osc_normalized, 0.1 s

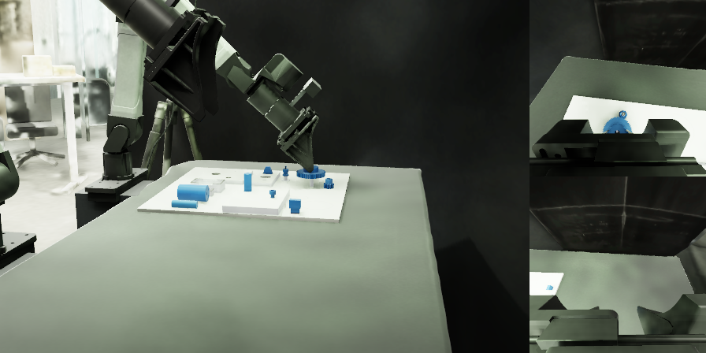R 337 -243 236, 75 2 -66, 3 -100 1, 73. L 416 301 53, 74 10 -67, 12 -99 -1, 30. Camera 558 -1025 333, -17 96 -22, 98 18 0

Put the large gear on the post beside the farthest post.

[0.000, 0.000, 0.000, 0.000, 0.000, 0.000, -0.98, -0.005, -0.002, -0.017, -0.003, 0.016, 0.006, 1.00]
